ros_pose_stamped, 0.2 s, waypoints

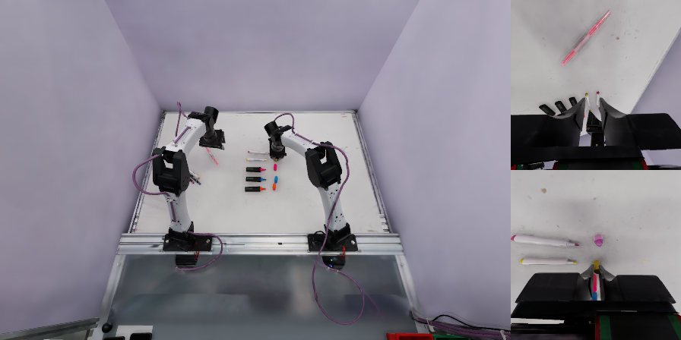R 417 -86 26, 31 -1 -95, 1 -100 1, 11. L 432 180 122, 25 1 -97, 96 -10 25, 29. Camera -170 9 975, 48 1 -88, 0 -100 -1
right_pose: {position: {x: 0.4166, y: -0.0863, z: 0.0261}, orientation: {x: 0.987, y: 0.005, z: 0.159, w: 0.004}}
right_gripper: {position: 0.0114}
left_pose: {position: {x: 0.4321, y: 0.1797, z: 0.1221}, orientation: {x: 0.735, y: 0.667, z: 0.097, w: 0.080}}
left_gripper: {position: 0.0286}

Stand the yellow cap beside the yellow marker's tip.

right_pose: {position: {x: 0.4199, y: -0.0847, z: 0.0225}, orientation: {x: 0.987, y: 0.003, z: 0.160, w: 0.003}}
right_gripper: {position: 0.0000}
left_pose: {position: {x: 0.4321, y: 0.1799, z: 0.1222}, orientation: {x: 0.734, y: 0.668, z: 0.098, w: 0.074}}
left_gripper: {position: 0.0290}
